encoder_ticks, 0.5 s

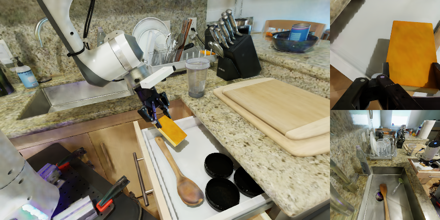R joints -2 11 -6 -146 -62 149 -42, 436 -124 144, 4 -49 -87, -100 0 -5, 60. Camera 44 -436 522, 66 51 -55, 57 -82 -7
2022,2177,1985,391,1346,3742,1572,60

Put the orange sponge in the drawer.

1976,2344,1953,511,1385,3776,1560,21
